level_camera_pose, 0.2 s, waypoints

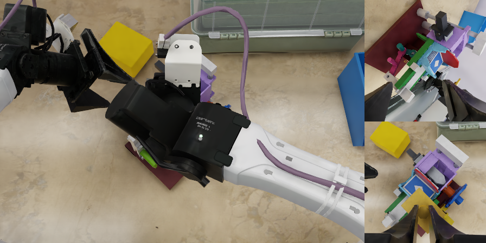R -21 613 286, -2 58 82, 100 4 -1, 16. L -142 671 339, 66 70 27, 64 -71 30, 76. Camera 849, -1 93 38, 100 1 0
R495653321498558582600504499016 L464668335566570527564429530076

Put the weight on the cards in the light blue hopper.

R489657328499561580600499501000 L465663333572564526556424533076
